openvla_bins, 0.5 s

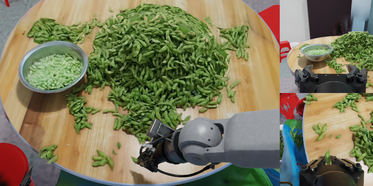R -5 205 874, -47 35 81, 37 -76 54, 13. L -314 181 725, 17 -63 76, 98 15 -10, 88. Camera 885, 0 -58 -81

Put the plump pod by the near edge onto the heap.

129 119 124 128 126 125 33 131 128 131 125 127 126 140
